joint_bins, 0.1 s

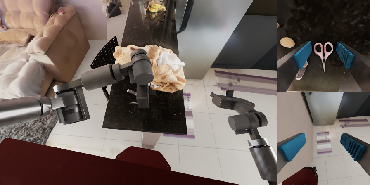R joints 113 -88 72 77 -7 -54 -158, 507 -369 -51, 72 0 -69, -1 -100 -1, 74. L joints -131 -108 155 -72 -32 99 10, 362 43 14, 1 -9 -100, -99 -16 0, 54. Torso joints 396. Base. Head 10 59. Camera 60 16 600, 51 10 -85, 18 -98 0

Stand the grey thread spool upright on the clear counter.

128 128 128 128 128 128 128 255 127 128 127 127 127 131 128 196 128 128 128 128 128 128
